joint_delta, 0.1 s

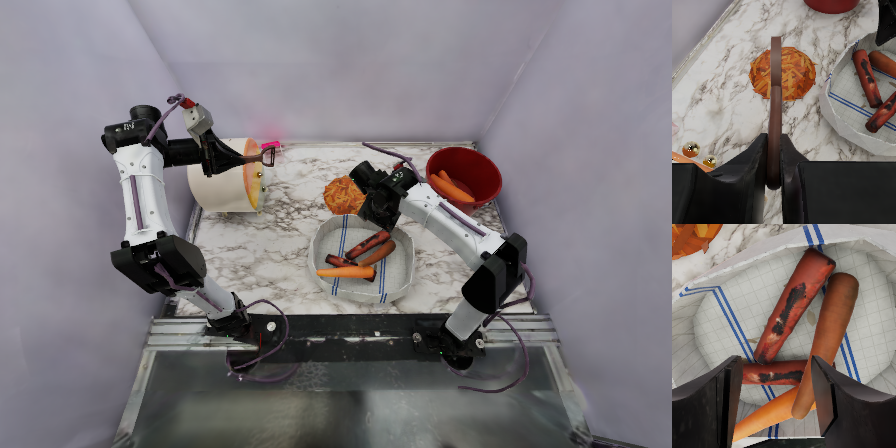R joints 43 101 95 -68 22 66, 293 -74 173, 42 -10 -90, -42 -90 -10, 52. L joints 23 95 109 -83 75 69, 344 288 353, 47 -84 -26, -88 -48 -1, 10. Camera -110 16 853, 49 3 -87, 7 -100 0

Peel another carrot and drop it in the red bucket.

R579610567385527780499 L500500500500500500490
